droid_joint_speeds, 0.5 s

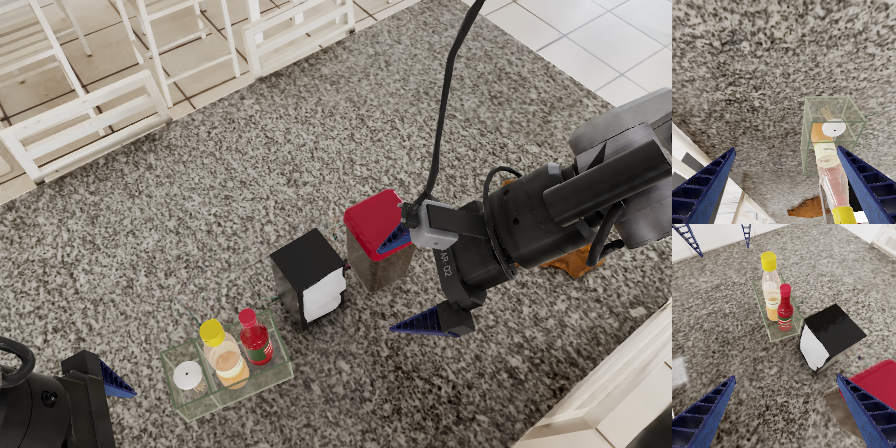R joints -46 -55 66 -129 -31 44 -61, 318 22 202, 36 68 -64, 89 -46 0, 103. L joints -31 72 -31 -83 92 78 0, 341 353 152, -4 -24 -97, 99 -16 0, 103. Camera 121 230 770, 46 -30 -84, -55 -83 0

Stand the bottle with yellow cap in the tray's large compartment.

[0.39, -0.30, -0.13, -0.20, 0.19, -0.14, 0.02, 0.00, 0.00, 0.00, 0.00, 0.00, 0.00, 0.00, 0.00, 0.00]
